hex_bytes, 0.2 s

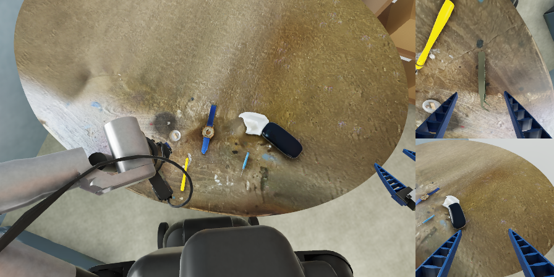R 419 544 62, -34 59 73, 91 0 42, 74. L -166 732 85, -4 100 4, -85 -2 -52, 73. Camera 759, 0 98 21, 100 0 0

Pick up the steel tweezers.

80B7FF80B8048067FD6487FF80884E8207F17EE65D
